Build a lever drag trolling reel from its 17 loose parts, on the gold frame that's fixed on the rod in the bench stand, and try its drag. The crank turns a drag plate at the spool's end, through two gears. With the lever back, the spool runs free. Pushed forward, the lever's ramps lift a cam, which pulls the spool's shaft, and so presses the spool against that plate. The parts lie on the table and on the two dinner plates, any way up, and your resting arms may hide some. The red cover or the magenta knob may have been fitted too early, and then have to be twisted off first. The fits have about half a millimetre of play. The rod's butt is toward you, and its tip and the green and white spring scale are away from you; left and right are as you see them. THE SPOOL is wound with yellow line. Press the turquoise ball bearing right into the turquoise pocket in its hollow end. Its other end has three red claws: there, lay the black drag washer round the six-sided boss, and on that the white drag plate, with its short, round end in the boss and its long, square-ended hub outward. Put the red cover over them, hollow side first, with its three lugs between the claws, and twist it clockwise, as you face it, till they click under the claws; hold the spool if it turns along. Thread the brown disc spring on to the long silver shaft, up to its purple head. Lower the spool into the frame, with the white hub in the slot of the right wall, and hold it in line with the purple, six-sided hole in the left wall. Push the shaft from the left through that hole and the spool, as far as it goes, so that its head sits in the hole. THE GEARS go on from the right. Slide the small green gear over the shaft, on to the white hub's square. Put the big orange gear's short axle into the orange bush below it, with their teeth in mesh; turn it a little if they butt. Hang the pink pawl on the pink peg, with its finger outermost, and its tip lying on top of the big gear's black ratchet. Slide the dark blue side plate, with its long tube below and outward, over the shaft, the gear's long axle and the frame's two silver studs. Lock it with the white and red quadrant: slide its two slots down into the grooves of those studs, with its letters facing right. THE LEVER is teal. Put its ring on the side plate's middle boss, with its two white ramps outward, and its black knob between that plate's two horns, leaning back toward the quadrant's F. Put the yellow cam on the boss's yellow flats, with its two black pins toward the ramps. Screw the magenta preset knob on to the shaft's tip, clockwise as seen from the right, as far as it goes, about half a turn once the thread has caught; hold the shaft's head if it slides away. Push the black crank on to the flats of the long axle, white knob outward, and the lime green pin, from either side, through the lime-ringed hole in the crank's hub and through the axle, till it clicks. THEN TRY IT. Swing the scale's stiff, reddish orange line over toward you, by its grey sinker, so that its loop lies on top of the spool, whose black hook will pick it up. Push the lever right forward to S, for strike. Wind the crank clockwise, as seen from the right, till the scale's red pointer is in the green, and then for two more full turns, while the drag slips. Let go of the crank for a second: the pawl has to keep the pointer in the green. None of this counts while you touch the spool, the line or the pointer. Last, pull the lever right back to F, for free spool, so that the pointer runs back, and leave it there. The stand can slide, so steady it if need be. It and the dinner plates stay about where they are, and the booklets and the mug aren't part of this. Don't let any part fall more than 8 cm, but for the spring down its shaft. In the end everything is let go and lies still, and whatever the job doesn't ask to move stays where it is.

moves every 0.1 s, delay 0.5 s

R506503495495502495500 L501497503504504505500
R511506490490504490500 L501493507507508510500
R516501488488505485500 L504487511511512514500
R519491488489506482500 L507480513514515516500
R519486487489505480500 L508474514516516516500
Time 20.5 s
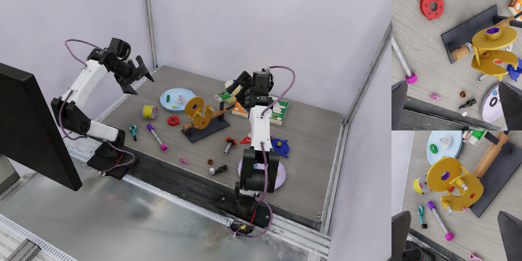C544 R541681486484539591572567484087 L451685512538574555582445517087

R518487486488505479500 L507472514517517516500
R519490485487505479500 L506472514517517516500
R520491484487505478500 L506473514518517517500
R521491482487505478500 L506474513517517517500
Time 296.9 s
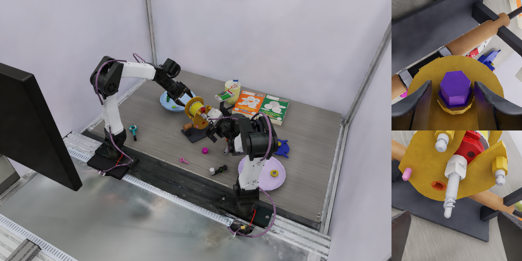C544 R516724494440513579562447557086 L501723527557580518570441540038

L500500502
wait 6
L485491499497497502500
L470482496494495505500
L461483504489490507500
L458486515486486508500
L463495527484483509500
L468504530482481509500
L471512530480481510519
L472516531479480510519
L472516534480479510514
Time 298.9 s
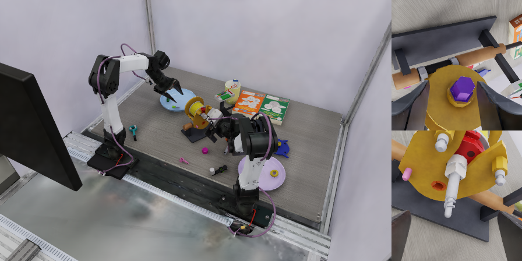C544 R516724494440513579562447557086 L482722538541590512564462567056

L474523534479478511500
L481517523484483509500
L482516522485485508500
L484515522487486507500
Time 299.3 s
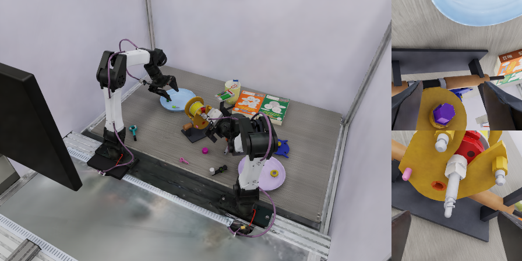C544 R516724494440513579562447557086 L475728550532595504551479583057

L485515527488486506500
L485518525488487506500
L485517517488489506500
L488513513490490505500
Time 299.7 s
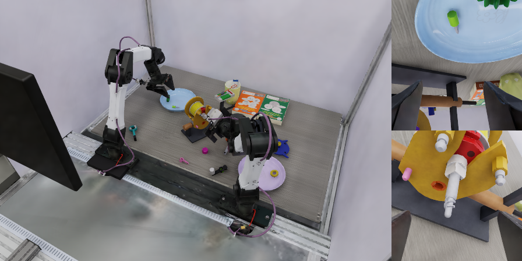C544 R516724494440513579562447557086 L469735560524597496538495592057

L489510510491492504500
L490509507492492504500
L490508508493493504500
L490510506493493504500
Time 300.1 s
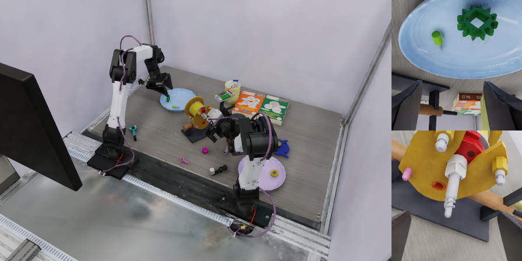C544 R516724494440513579562447557086 L467739569521597491529502596057

L490509506493494504500
L489510506493494503500
L490509505493494503500
L490507502494495503500
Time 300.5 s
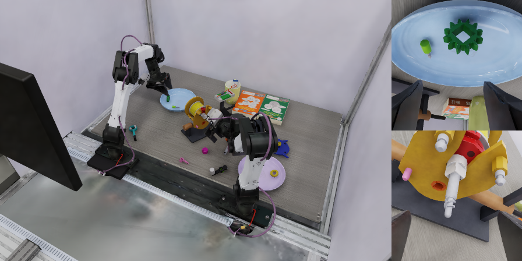C544 R516724494440513579562447557086 L466741572520597489524506597057

L491505500494496503500
L492504498495496502500
L493504499495496502500
L493505498495497502500
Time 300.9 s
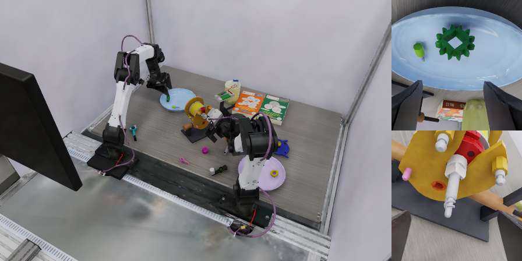C544 R516724494440513579562447557086 L465742574519597488522508597057

L493505499496497502500
L495504499497498501500
L498501499
L500499499
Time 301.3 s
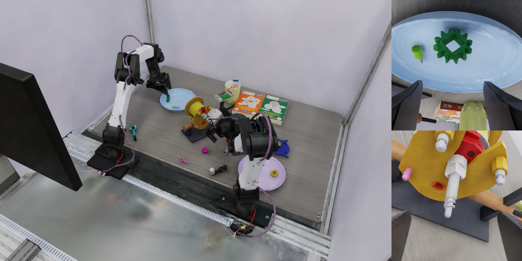C544 R516724494440513579562447557086 L464743575518597487521509597057

hold
hold
hold
L503507505505502498500
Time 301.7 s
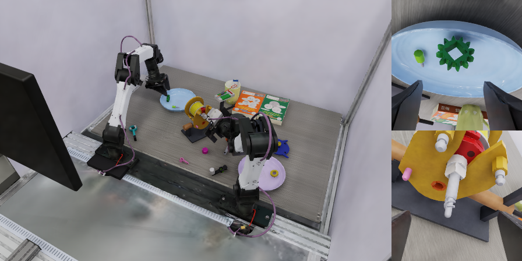C544 R516724494440513579562447557086 L462744574518597483518513597057

L505514509509504497500
L505514508509504497500
L505513506510505497500
L505506507511506496500
L505503505511506496500
L505498504511506496500
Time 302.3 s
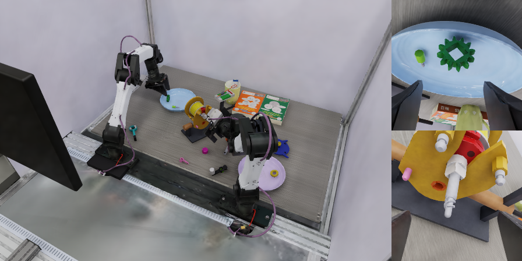C544 R516724494440513579562447557086 L463746575518597484518513598057

L504493504510505496500
L504492503509505496500
L504495501507505497500
L503496498506505497500
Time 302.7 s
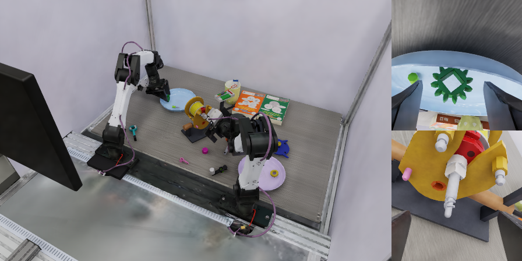C544 R516724494440513579562447557086 L463754574518597485519512597057

L503497498506504497500
L502496498505504498500
L502495499505504498500
L502494500505504498500
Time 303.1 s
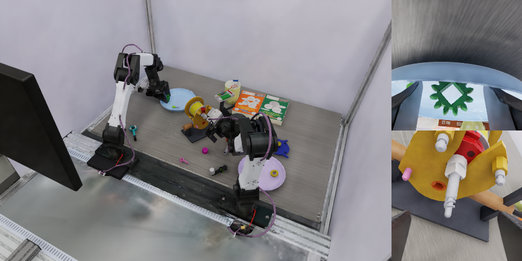C544 R516724494440513579562447557086 L463755574519597488521508597057

L502494500505503498500
L502493500504503499500
L502493499504503499500
L501492500504503499500
